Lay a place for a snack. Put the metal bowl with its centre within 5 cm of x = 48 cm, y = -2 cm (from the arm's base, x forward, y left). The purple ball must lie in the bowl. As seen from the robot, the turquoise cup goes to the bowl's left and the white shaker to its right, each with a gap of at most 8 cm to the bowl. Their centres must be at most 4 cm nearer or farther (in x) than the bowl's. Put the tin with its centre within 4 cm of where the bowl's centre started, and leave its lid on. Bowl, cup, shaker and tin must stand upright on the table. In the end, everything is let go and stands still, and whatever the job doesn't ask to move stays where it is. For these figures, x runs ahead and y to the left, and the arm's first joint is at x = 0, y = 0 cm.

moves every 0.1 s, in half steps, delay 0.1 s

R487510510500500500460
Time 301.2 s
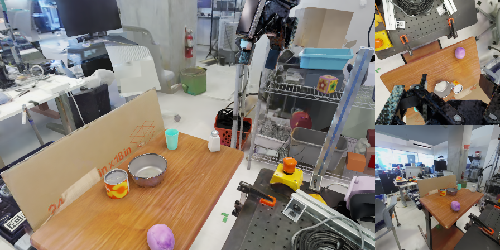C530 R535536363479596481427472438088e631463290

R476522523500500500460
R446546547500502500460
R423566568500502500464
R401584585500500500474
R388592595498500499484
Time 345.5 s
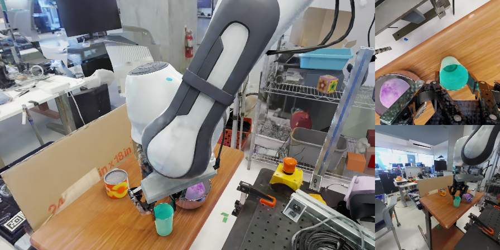C530 R487617349502600501413502451049e560467319

R491506496499508504521
R491506496499508504521
R491506496499508504514
R491506496499508504500
R491506496499508504500
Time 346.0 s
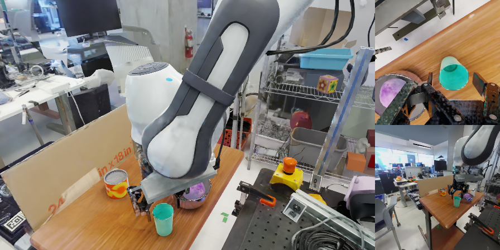C530 R487617349502600501413502452071e560467319

R491506496499508504500
R494506498497506503500
R496504499
hold
hold
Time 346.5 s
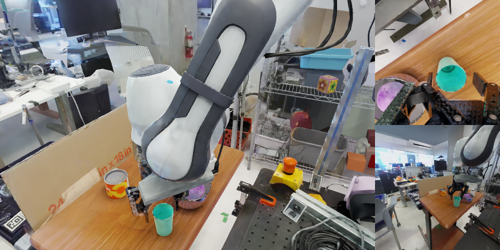C530 R486618349500600500411500455071e559468319

hold
hold
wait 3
R499478504
R499456504
R470432531500498500518
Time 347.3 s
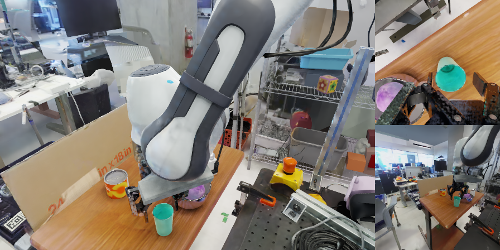C530 R485618349499600500411499455071e559468320

R446412558501498498518
R417422594499498497515
R398444619500498496505
R387474631
R377502634500500494500
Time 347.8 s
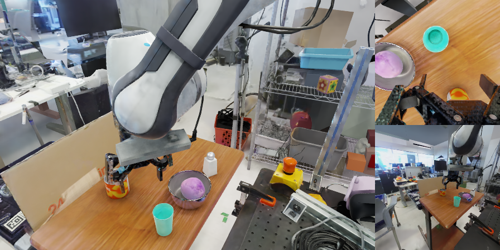C530 R472605361497600500411497455089e559469322

R383520619499500491500
R392524603499500491500
R418526575499498493500
R440522553500498494500
R466516530500498494500
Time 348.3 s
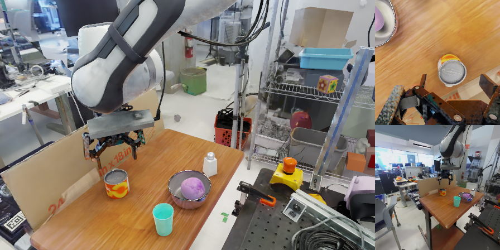C530 R454606380497600500411498455089e547480330

R483508515500498494500
R494500509
R500496504
R503494503
R503496503
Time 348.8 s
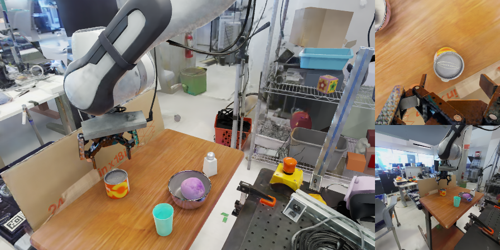C530 R451607382498600500411498454089e543485332

R502498505
R502500505
R502502505
hold
hold
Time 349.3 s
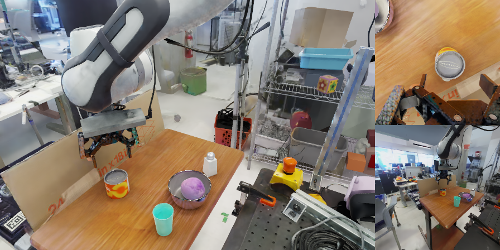C530 R451607383500600499411500454089e543485332

hold
hold
hold
hold
hold
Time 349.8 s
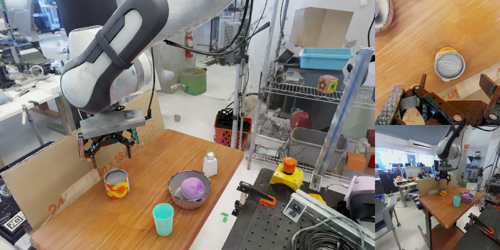C530 R451607383500600500411500454089e542486331

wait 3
R497514501
R495532502
R495560502
R492586503
R490588504
R486582503
R486560503
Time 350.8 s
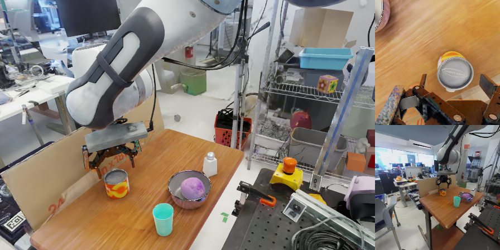C530 R452618383503600500411502454089e540490332

R485542500500502506500
R486524498500502506500
R486516498499502508500
R484510498497502507500
R486508497497502507500
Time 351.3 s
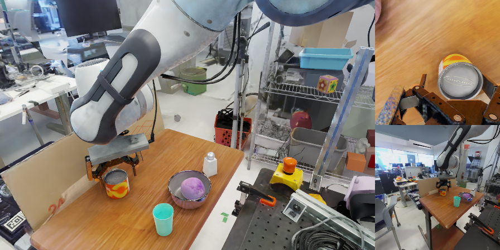C530 R453624383503600501411503454089e537494333

R486506497497502507460
R486506497497502507460
R486506497497502507460
R486506497497502507460
R489506496498502506460
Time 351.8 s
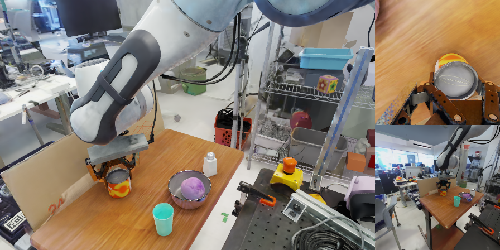C530 R452624383502600501411502454065e537494333

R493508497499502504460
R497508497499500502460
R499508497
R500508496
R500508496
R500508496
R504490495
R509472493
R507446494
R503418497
